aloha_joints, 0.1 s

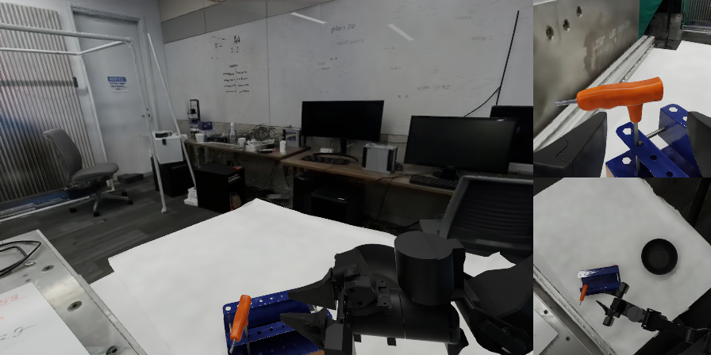R joints 35 112 57 44 5 1, 455 297 169, 85 49 -20, 49 -87 0, 41. Camera 250 522 475, 71 -63 -32, -67 -74 -3
[0.603, 1.957, 0.991, 0.770, 0.084, 0.024, 0.47]

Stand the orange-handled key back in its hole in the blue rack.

done
